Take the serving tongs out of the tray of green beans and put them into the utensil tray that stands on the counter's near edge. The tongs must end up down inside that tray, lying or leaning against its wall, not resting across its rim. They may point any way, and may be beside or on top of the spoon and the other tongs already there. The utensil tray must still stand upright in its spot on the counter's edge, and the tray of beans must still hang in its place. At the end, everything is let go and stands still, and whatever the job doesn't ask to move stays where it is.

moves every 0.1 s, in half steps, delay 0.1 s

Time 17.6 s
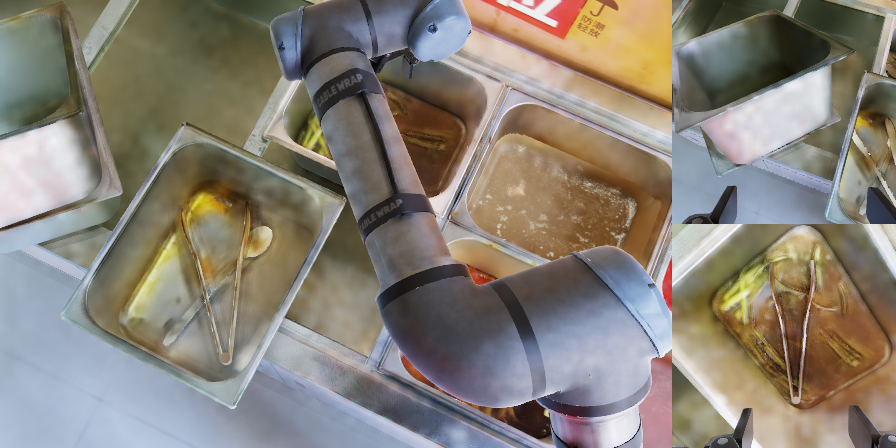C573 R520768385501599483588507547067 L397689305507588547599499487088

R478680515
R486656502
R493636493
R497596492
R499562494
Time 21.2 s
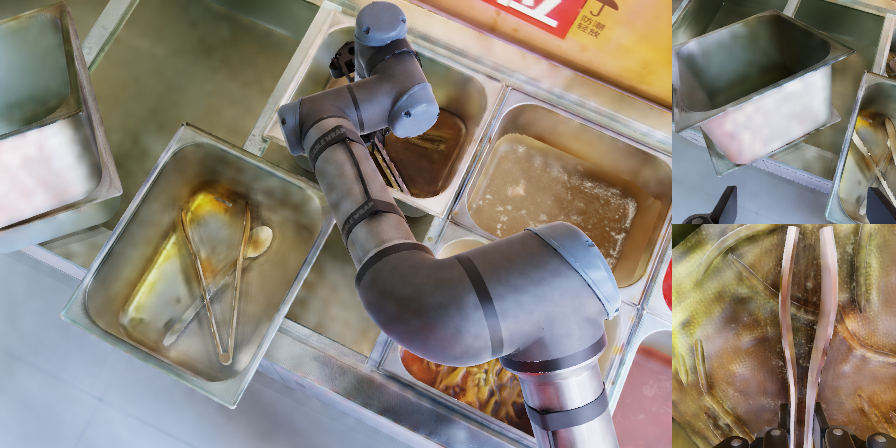C573 R519821383502598482587507549018 L397689305507588547599499487088

R500502498500500500482
R500502498500500500482
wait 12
R502482502
R502462504
R505424507
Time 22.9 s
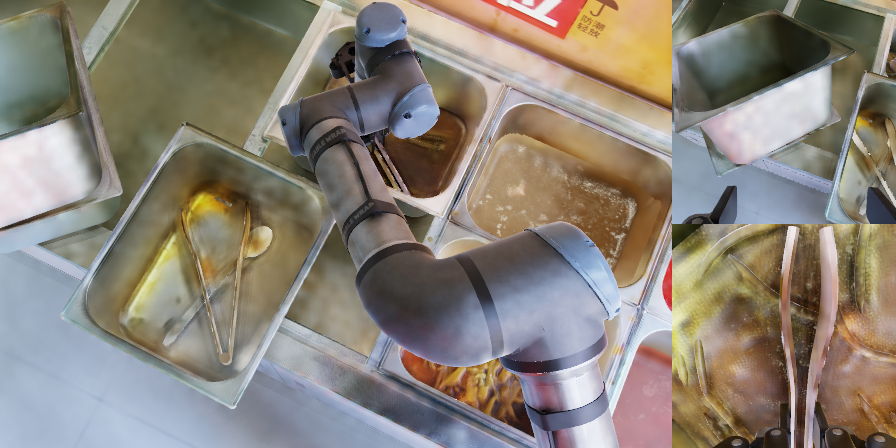C573 R519821383502598482587507549018 L397689305507588547599499487088

R506388515
R506344519
R506316517
R506294513
R505280509
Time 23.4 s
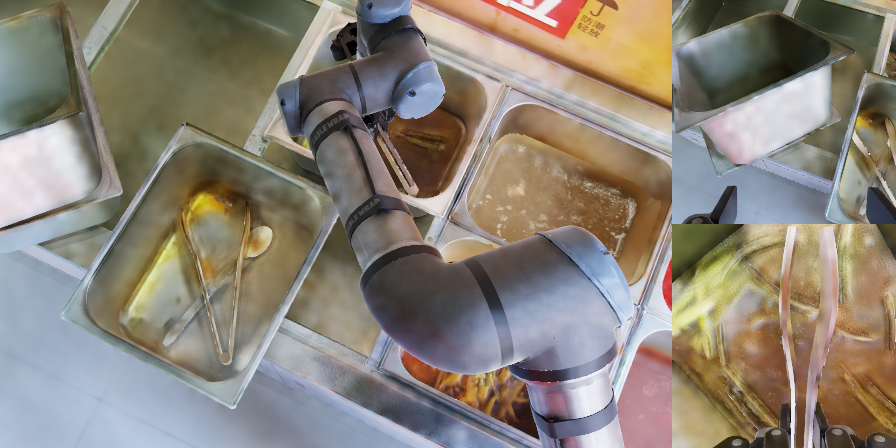C573 R520805384502598481587508549018 L397689305507588547599499487088

R505272507500504500490
R503270506500508500490
R500268502500524500490
R496268499500540500490
R484276484500556498490
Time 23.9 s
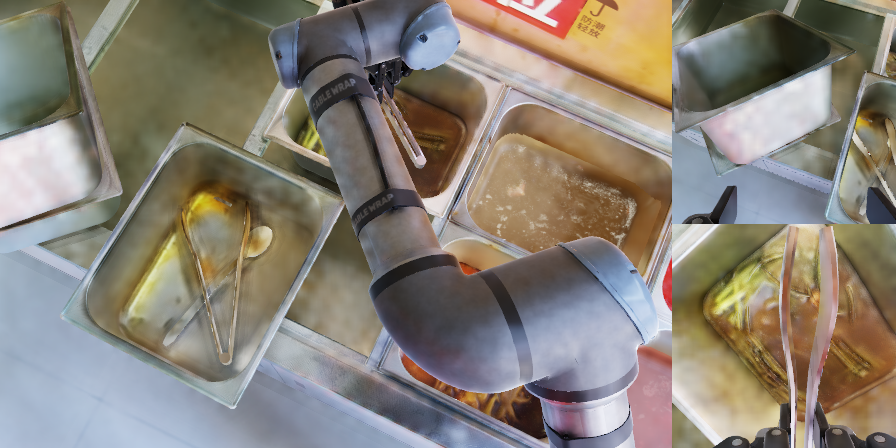C573 R520773385501598481589508545018 L397689305507588547599499487088

R472282469502568498490
R453304447501574496490
R435324430501578496490
R416360410500580496490
R404390395500580498490
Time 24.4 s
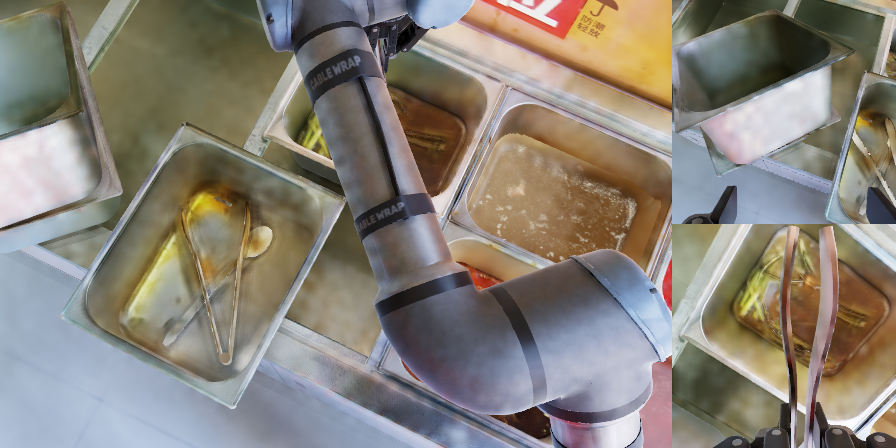C573 R515743380497598481599506512018 L397689305507588547599499487088

R397426384500580498490
R390450379500580498490
R388474375500582498490
R387492373500582496490
R385504371500582496490
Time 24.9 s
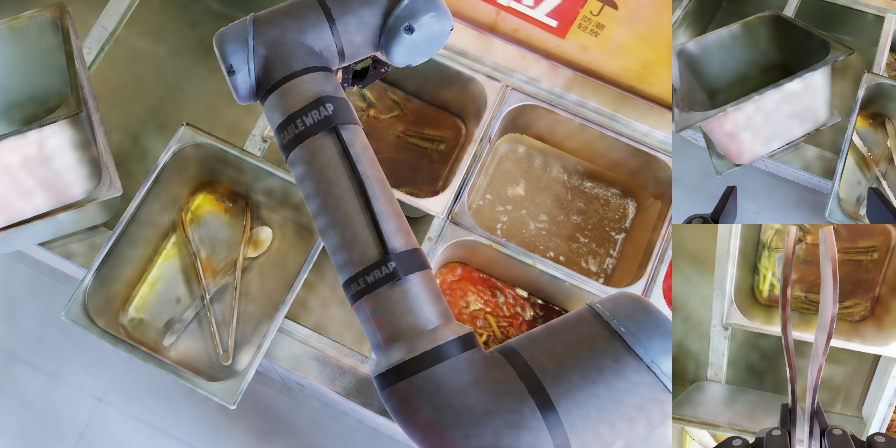C573 R499733363491598483595504470018 L397689305507588547599499487088

R385512369500582496490
R380516364500582498490
R378518360500582498490
R371520355500578498490
R368522351500576498490
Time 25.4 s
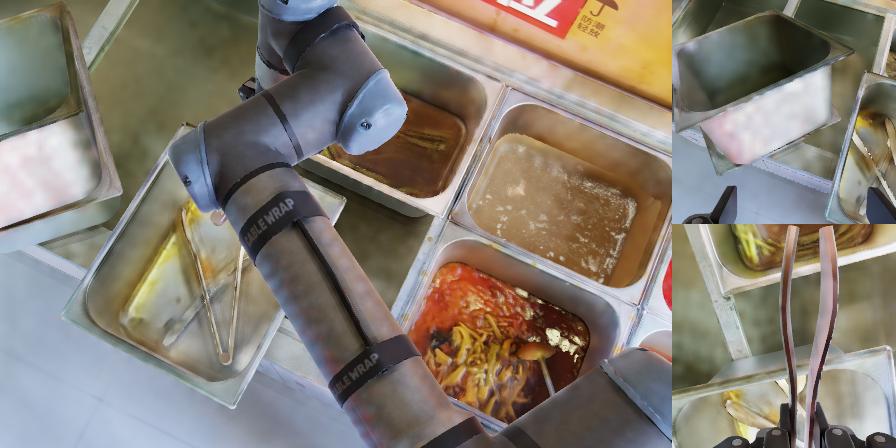C573 R481736343487598488574501433018 L397689305507588547599499487088

R373522359500568498490
R382520366500560498490
R399516386500544500490
R413512400500528500490
R439506431500516500490
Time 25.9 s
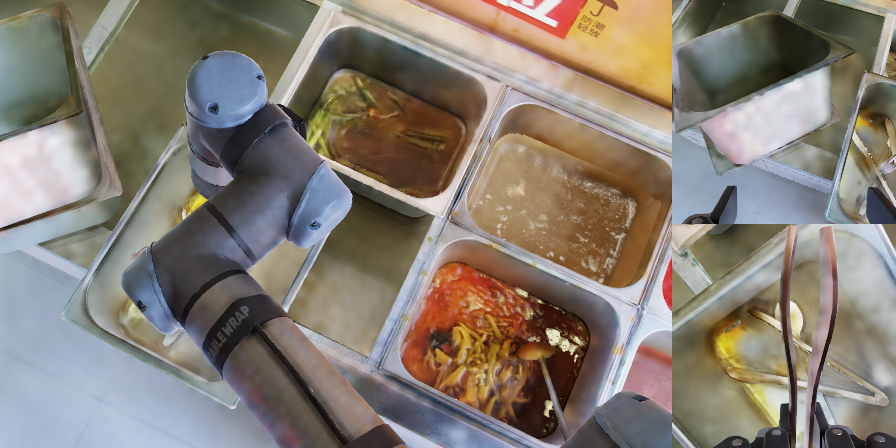C573 R463740323485599492548500412018 L397689305507588547599499487088

R460502457500508500490
R479498476
R491496489
R495494495
R498494498
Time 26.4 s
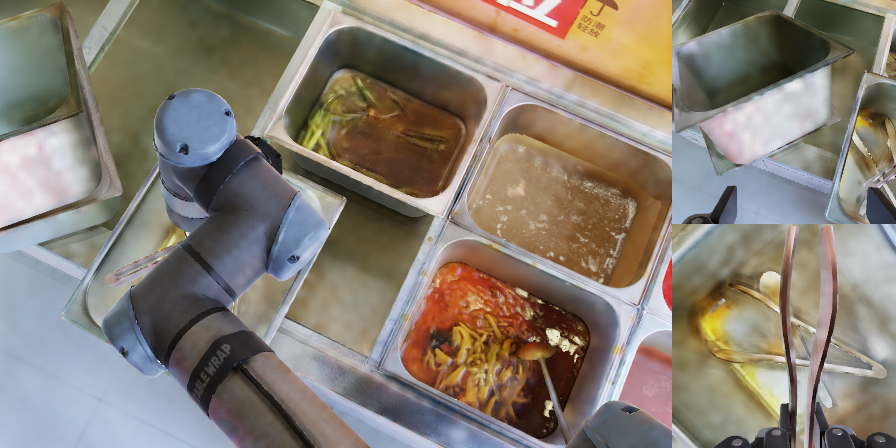C573 R457741316485599492543500410018 L397689305507588547599499487088

R498494500
R500494500
R500496500
hold
hold
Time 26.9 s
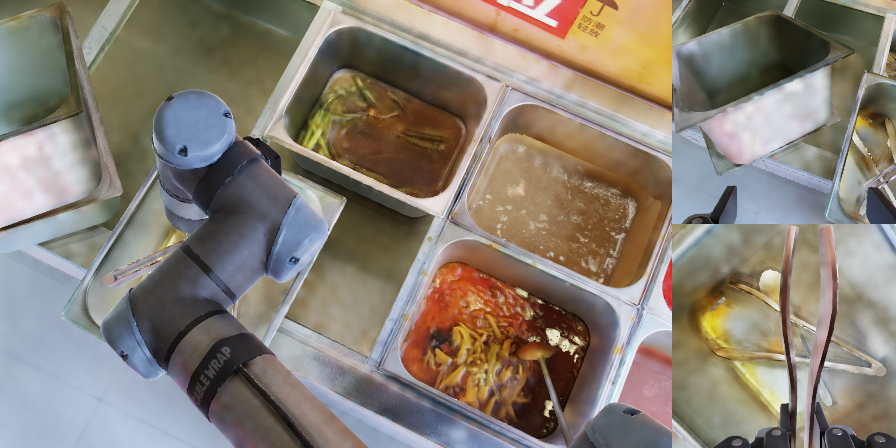C573 R457740316485599493543500410018 L397689305507588547599499487088

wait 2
R500526502
R499550504
R497592506
R497628508502502500490
R497648510
R499658510
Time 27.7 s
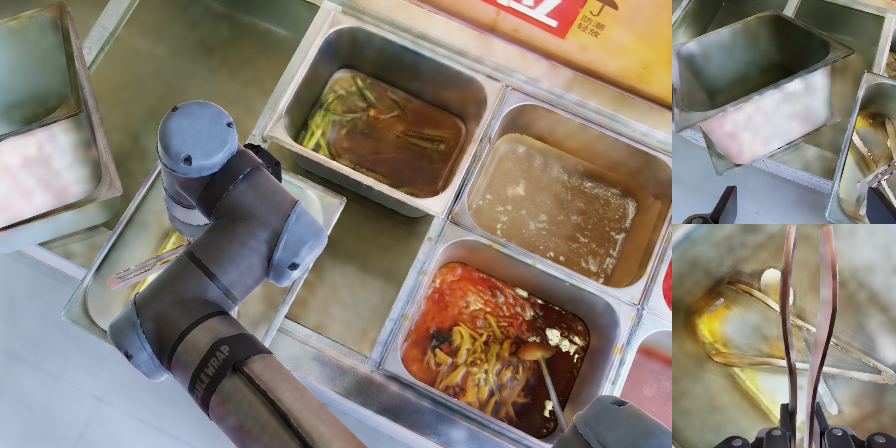C573 R456749316484599493543501410018 L397689305507588547599499487088

R499648508
R501636506
R500610504
R500588504
R502560502
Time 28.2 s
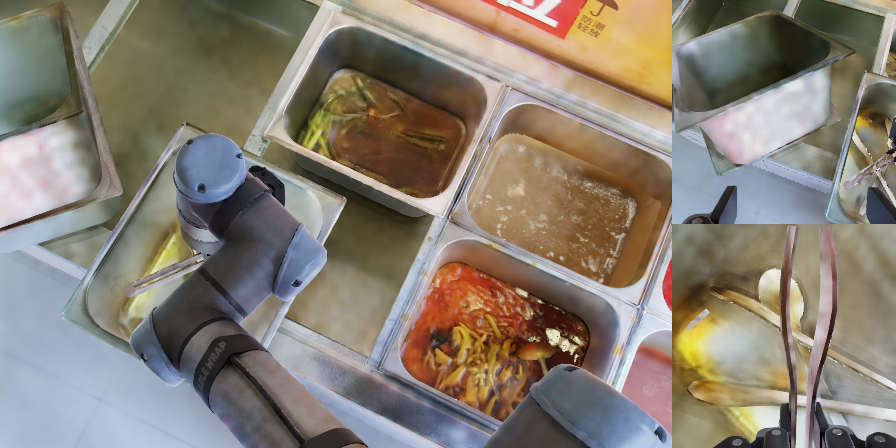C573 R455769318484599494543502410018 L397689305507588547599499487088

R502540502
R502524500500500498540
R502514500500500498540
R502510500500500500540
R502508500500500500540
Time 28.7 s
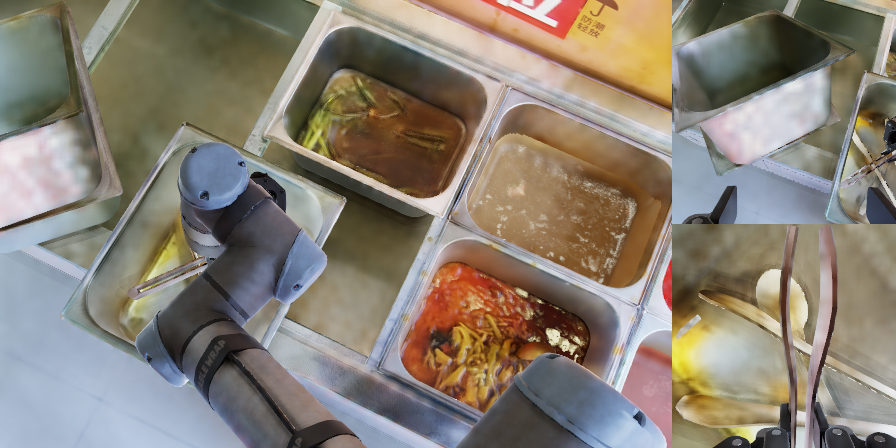C573 R455774318485599494542502409021 L397689305507588547599499487088

R502506498498500500540
R502504498498500500524
R502502498498500500509
R502502500500500500507
hold
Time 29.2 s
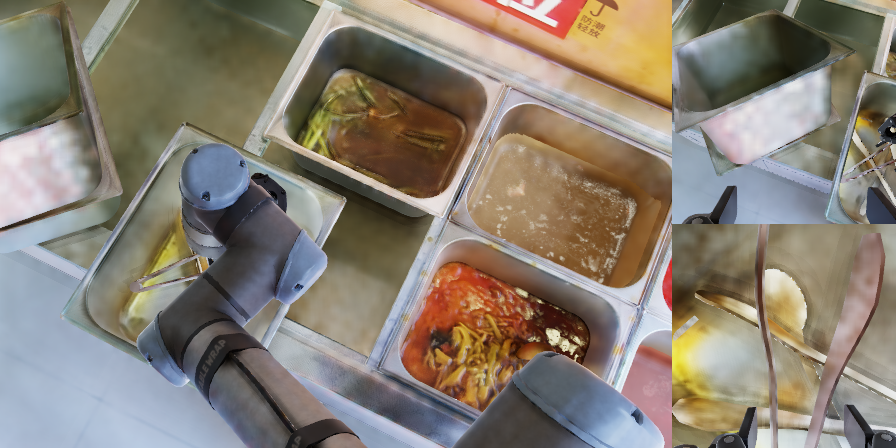C573 R456775318484599494543501409063 L397689305507588547599499487088

hold
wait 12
R500478500
R500456500
R500416500
R498384500
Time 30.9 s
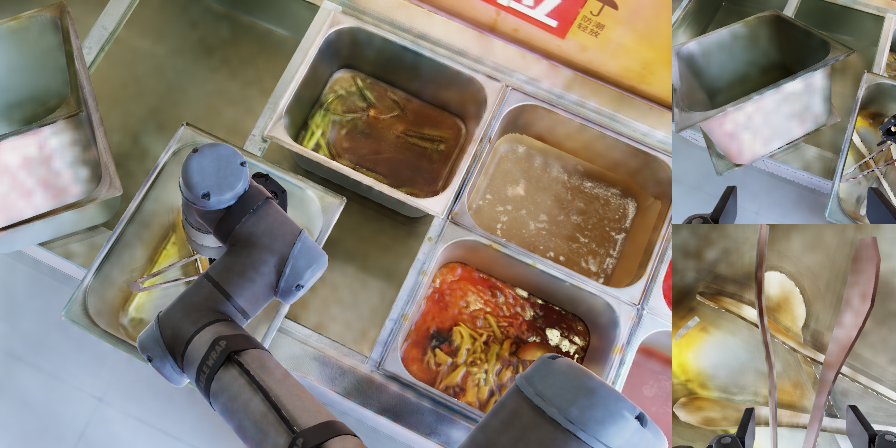C573 R456773318485599494543501410065 L397689305507588547599499487088

R498350500500500500523
R498326500500500500523
R500322500500500500523
R500324500500500500523
R500346500500500500512
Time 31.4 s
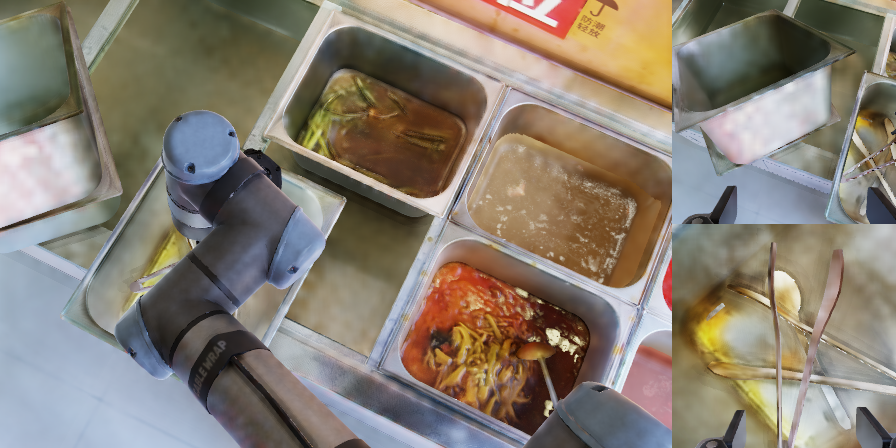C573 R455751318485599494543501410082 L397689305507588547599499487088

R502364500
R502404500
R502438500
R500466500
R500484502
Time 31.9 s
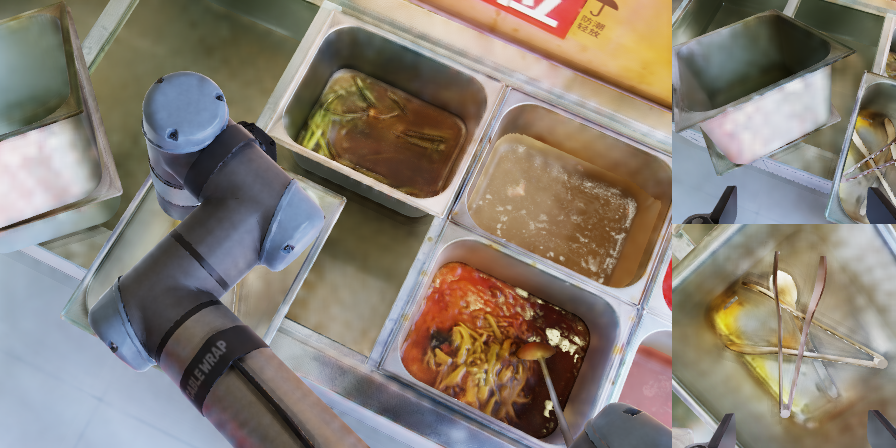C573 R456733318485599494543501410088 L397689305507588547599499487088

R500494502
hold
R500504502
R500506500
R500506500
R500506500
R500506500
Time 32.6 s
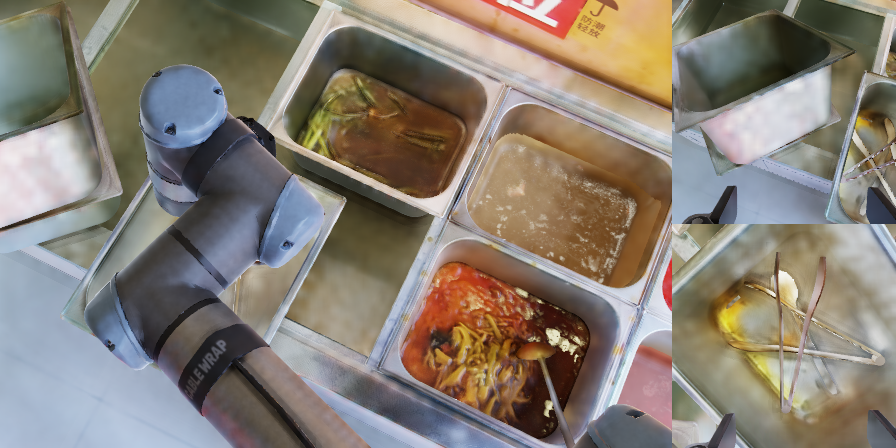C573 R455731318484599494543502410088 L397689305507588547599499487088

R500506500
hold
hold
hold
hold
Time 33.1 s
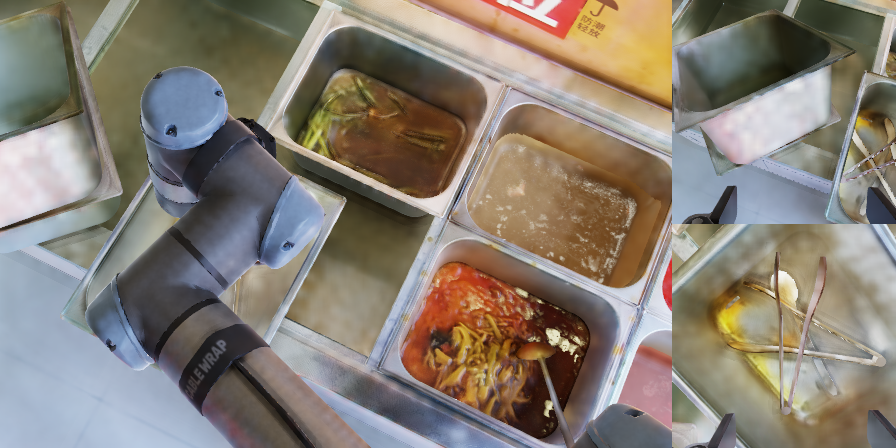C573 R455732318484599494543502410088 L397689305507588547599499487088

hold
hold
hold
hold
hold
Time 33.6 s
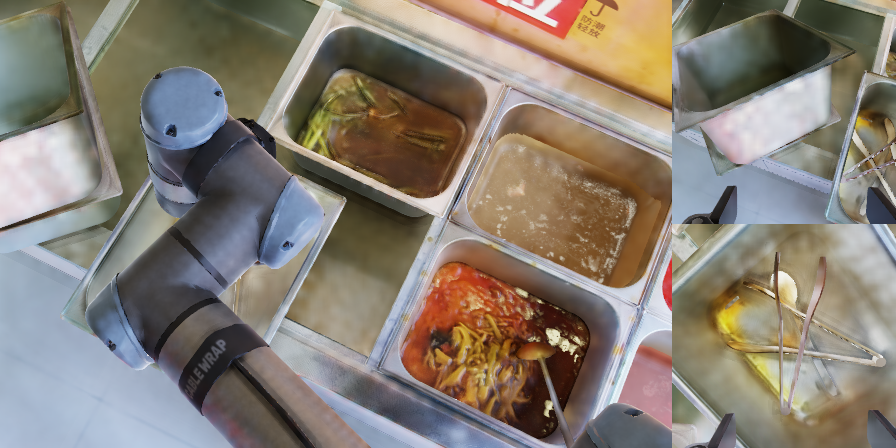C573 R456732318485599494543501410088 L397689305507588547599499487088

hold
hold
hold
hold
hold
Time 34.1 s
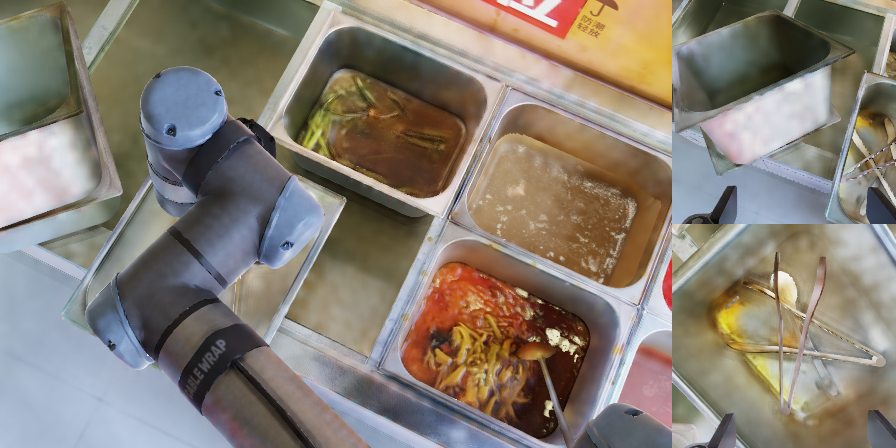C573 R456732318485599494543501410088 L397689305507588547599499487088

hold
hold
hold
hold
hold
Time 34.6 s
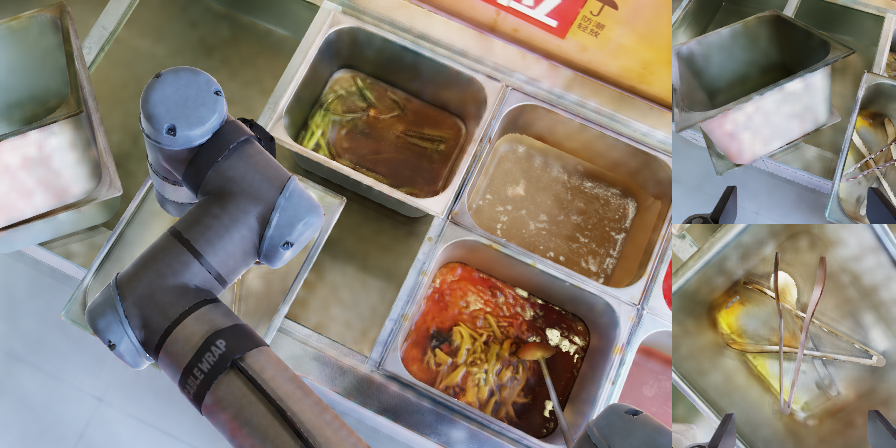C573 R455732318485599494543501410088 L397689305507588547599499487088

done
